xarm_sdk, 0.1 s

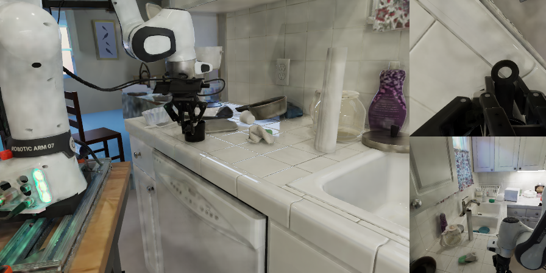R 330 221 54, 5 13 -99, -93 36 0, 25. Camera 264 -629 282, 13 95 -28, 99 -15 -4
arm.set_servo_cartesian([330.5, 221.2, 53.8, -179.8, 8.0, -110.8])
arm.set_gripper_position(243)

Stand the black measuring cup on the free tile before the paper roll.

arm.set_servo_cartesian([333.5, 226.3, 52.8, -179.8, 8.0, -110.8])
arm.set_gripper_position(0)
